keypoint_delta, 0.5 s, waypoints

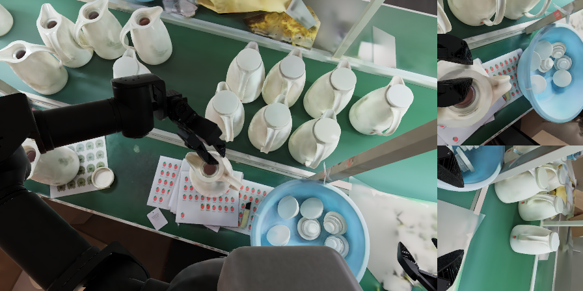R 546 799 -60, -10 59 80, 99 4 10, 92. L 1 807 170, 46 80 -38, -65 2 -76, 20. Camera 1035, 0 97 25, 100 0 0

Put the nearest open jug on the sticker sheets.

L516503485498501506475502474
